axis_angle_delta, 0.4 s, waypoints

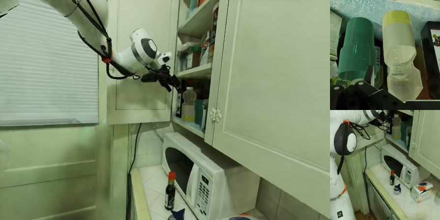R 699 138 542, 70 -14 -70, 22 98 2, 88. Camera 134 -337 525, 71 69 -12, 70 -71 7

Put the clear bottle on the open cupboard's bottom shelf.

position: -1.3 -0.3 1.0; rotation: -0.73 -0.68 -0.06 2.0; gripper: 8.8
